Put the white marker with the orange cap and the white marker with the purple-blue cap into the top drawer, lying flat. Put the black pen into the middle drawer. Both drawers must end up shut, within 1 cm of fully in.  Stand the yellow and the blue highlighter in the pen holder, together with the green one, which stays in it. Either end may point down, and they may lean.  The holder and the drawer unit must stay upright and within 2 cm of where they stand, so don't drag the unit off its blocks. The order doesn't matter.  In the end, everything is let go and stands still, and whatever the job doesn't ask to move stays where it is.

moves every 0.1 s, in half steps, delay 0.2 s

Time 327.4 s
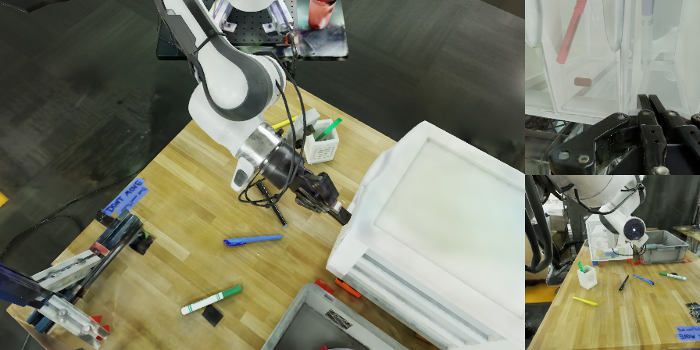C563 R541666314577524440519403486000e456602448

R504496502
R504496502
R504498502
R504498502
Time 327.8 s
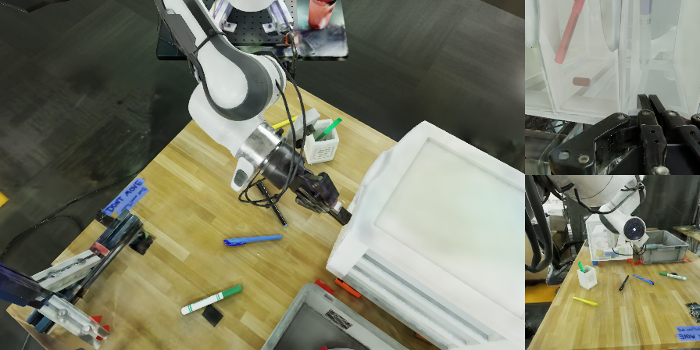C563 R542666313577524440519403485000e456602448

R504498502
R503500503
hold
hold
hold
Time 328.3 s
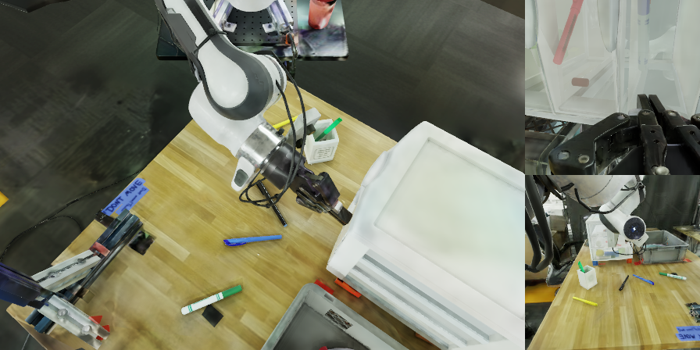C563 R542666313577524440518403485000e456602448

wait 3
R481498521
R458496537
R457494539515500509533
R456496538528500519533
R462490538537500527530
R467484542545500533522
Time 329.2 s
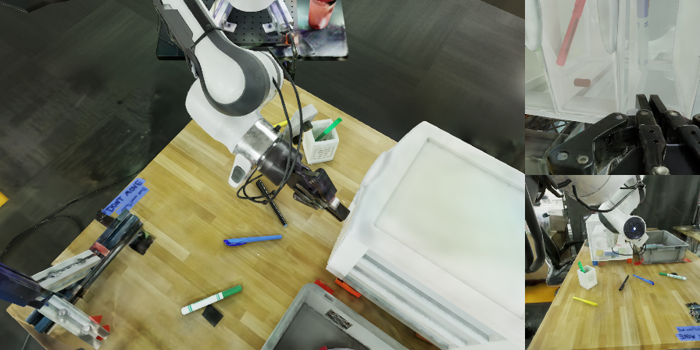C563 R539665316577527442519404481011e457597450

R465464559547502536512
R458450575547502539500
R456448595533504528500
R452456610519504518500
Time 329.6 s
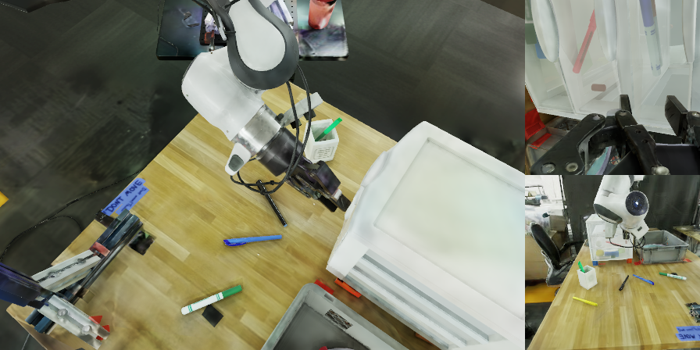C563 R539660322572550452533414460032e468578455

R454472619510504510500
R471512613495502497500
R489540604479500486500
R508568573468498479500
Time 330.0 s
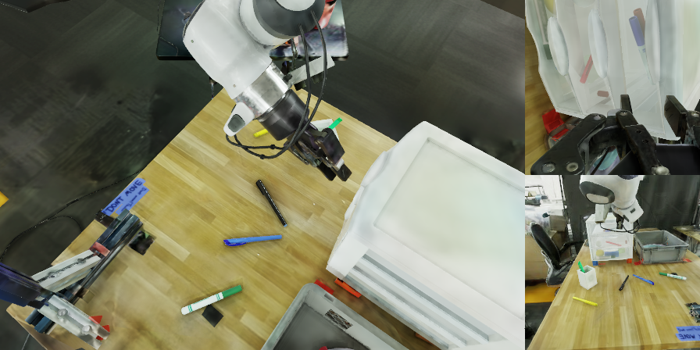C563 R538653335569553452534416457032e471567464

R518588542462500479500
R520580512465500479500
R529576485467502478500
R533570468467502478500
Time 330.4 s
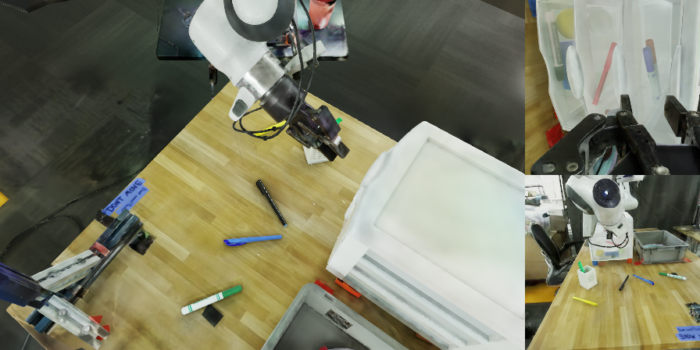C563 R542664344574540447528409470032e461573464

R533564455468504479500
R537544447473506483500
R538528442479506486500
R536512440485506491500
